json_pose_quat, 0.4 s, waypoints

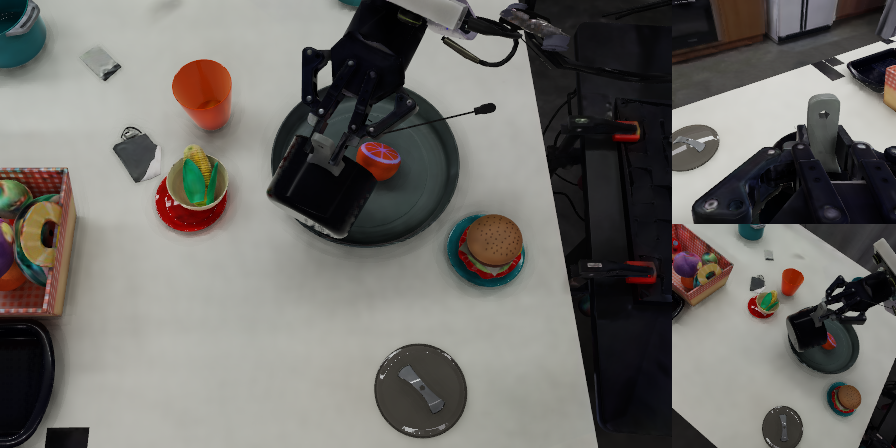R 550 50 202, 40 81 -42, 90 -43 3, 26. Camera 516 377 831, 3 -36 -93, -100 -7 0
{"arm": {"position": [0.550, 0.050, 0.202], "rotation": [0.276, -0.710, -0.456, -0.460], "gripper": 0.026}}

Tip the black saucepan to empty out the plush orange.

{"arm": {"position": [0.554, 0.105, 0.228], "rotation": [0.196, -0.754, -0.528, -0.338], "gripper": 0.000}}
